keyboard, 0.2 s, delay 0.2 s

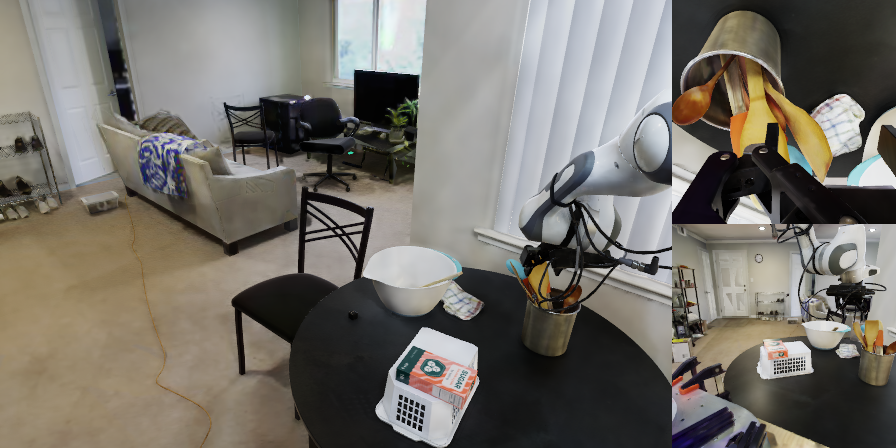R 535 599 1001, 0 92 39, -100 0 -2, 73. Camera 904, 0 41 91, 100 1 0

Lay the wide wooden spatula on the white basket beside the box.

> d7 f1 w18 i5 q1 l2 z5
